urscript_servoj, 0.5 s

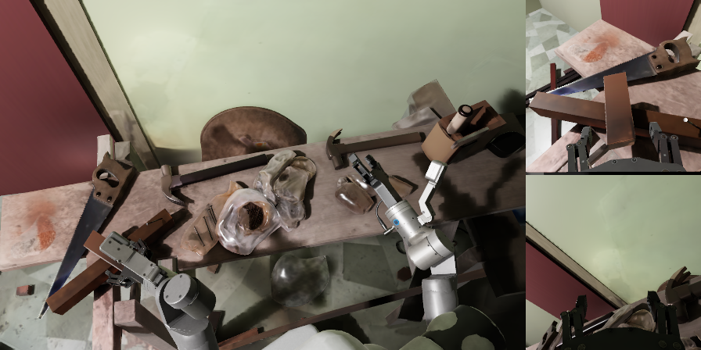R joints -30 1 39 -129 62 28 9, 386 -418 176, 100 -10 0, -7 -75 -66, 72. L joints -13 -11 21 -115 -39 57 80, 497 170 128, 76 36 -54, 42 -91 0, 71. Camera 120 43 989, 39 -26 -88, -55 -83 0
servoj([-0.5272, 0.0122, 0.6752, -2.2489, 1.0823, 0.4835, 0.1529]) # right
rq_move(0) # right
servoj([-0.2316, -0.1878, 0.3676, -2.0093, -0.6759, 0.9947, 1.3890]) # left
rq_move(5) # left

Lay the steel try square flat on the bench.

servoj([-0.6519, 0.0306, 0.7728, -2.1910, 1.3654, 0.4040, 0.1695]) # right
rq_move(2) # right
rq_move(1) # left
